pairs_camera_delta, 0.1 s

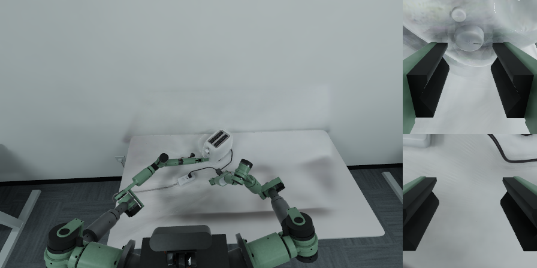R 93 259 1193, -20 17 97, 86 -44 26, 48. L 26 186 1437, 87 -1 49, 48 -16 -86, 32. Camera 1272, 2 -64 -77

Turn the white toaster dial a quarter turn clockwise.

R: position x=-3 y=+3 z=+0 rotation rx=+0.0 ry=-0.5 rz=+0.0 grip=+2 | L: position x=+1 y=-2 z=+1 rotation rx=+0.6 ry=-0.3 rz=+0.2 grip=+1
